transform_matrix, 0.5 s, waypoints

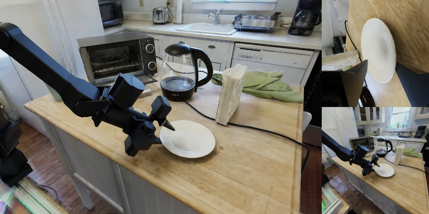R 283 -334 47, 55 -56 -62, -43 44 -79, 50. Camera -66 -533 408, 71 44 -55, 50 -86 -3
matrix: -0.717 -0.431 0.547 0.283 -0.697 0.444 -0.563 -0.334 0.000 -0.785 -0.619 0.047; gripper: 0.050

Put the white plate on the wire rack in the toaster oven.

matrix: -0.717 -0.432 0.547 0.275 -0.697 0.446 -0.562 -0.325 -0.001 -0.784 -0.621 0.047; gripper: 0.000
